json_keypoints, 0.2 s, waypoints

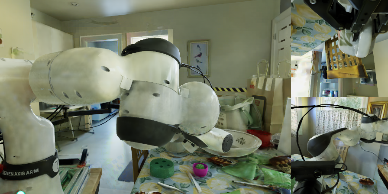R 478 449 138, -36 93 0, -93 -36 2, 18. Camera 269 -479 375, 7 99 -9, 100 -7 -3
{"arm": {"points": [520.6, 337.1, 138.2, 495.6, 456.0, 137.7, 460.3, 442.5, 138.3]}}

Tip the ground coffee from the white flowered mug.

{"arm": {"points": [533.9, 332.5, 153.9, 502.6, 448.6, 160.1, 483.8, 441.8, 160.1]}}
